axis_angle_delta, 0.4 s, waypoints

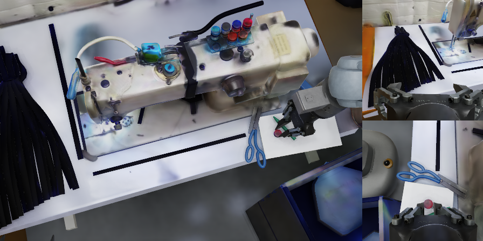R 395 -294 23, 0 31 -95, 100 3 1, 18. L 298 328 129, 77 -22 -59, -26 -96 2, 103. Camera 168 28 1095, 29 -8 -95, -27 -96 0

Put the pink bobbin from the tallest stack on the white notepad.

right position: 0.0 0.0 -0.1; rotation: 0.14 0.99 -0.10 0.2; gripper: 3.4
